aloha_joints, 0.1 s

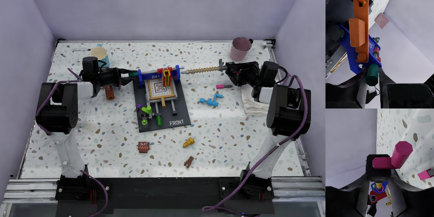R joints -13 112 57 30 -35 81, 497 -287 101, 85 39 -36, -37 -5 -93, 36. L joints -3 116 63 19 52 -102, 455 127 116, 48 -81 -34, 69 10 72, 18. Camera -168 10 949, 48 0 -88, -1 -100 0
[-0.058, 2.025, 1.102, 0.339, 0.899, -1.789, 0.21, -0.230, 1.962, 0.987, 0.524, -0.612, 1.408, 0.42]

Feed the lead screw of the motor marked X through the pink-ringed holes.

[-0.058, 2.025, 1.102, 0.339, 0.899, -1.789, 0.00, -0.234, 1.964, 0.988, 0.518, -0.618, 1.402, 0.00]
